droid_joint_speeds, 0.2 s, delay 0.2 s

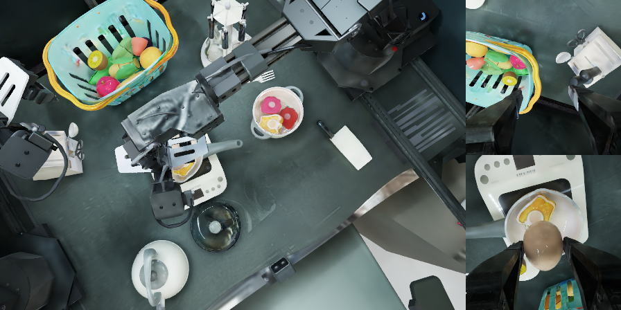R joints 1 36 -32 -2 85 -67, 23 48 121, 1 0 -100, 40 92 0, 41. L joints 32 -14 18 1 71 105, 188 182 229, 13 -22 -97, -24 94 -25, 53. Camera -123 13 716, 13 -10 -99, -58 -81 1

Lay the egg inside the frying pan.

[-0.01, 0.03, 0.15, 0.03, -0.17, 0.49, 0.59, 0.00, 0.02, -0.02, 0.00, 0.01, 0.00, 0.13]
